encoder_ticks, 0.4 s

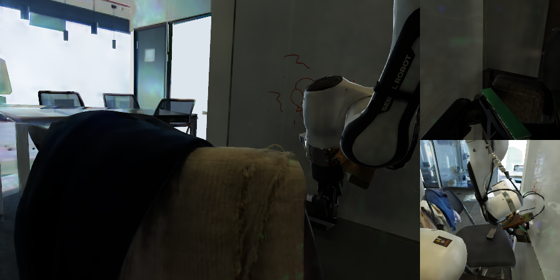R joints -3 3 -34 -147 -59 160 13, 389 -305 165, 6 -43 -90, -7 90 -44, 52. Camera 103 403 439, 71 -68 -15, -69 -73 5
2017,2083,1663,371,1379,3874,2196,52

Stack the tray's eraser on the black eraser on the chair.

2100,2102,1757,401,1475,3815,2188,12
